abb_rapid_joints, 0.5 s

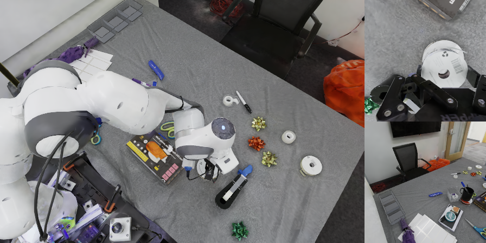R joints -15 33 -19 -116 18 145 14, 491 -330 73, -2 1 -100, 88 48 -1, 82. Camera 193 -443 1052, 35 29 -89, 64 -77 0
MoveAbsJ [-14.6,32.9,-19.1,-115.5,18.4,144.9,13.5], vmax, fine, tool0;
g_MoveTo 81.5;

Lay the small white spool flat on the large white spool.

MoveAbsJ [-16.0,35.3,-18.1,-112.8,19.1,145.9,13.1], vmax, fine, tool0;
g_MoveTo 41.1;
